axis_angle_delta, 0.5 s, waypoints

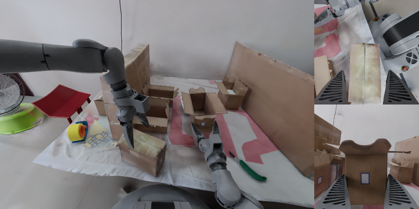R 538 -234 152, 100 -4 0, -3 -99 14, 114. L 408 101 209, -11 -23 -97, -90 44 0, 119. Base. Camera 45 26 669, 79 0 -62, 1 -100 1

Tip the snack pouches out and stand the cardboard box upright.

right position: -0.2 0.0 -2.8; rotation: 1.00 -0.04 -0.03 4.6; gripper: 7.7
base: 0.0 0.0 0.0
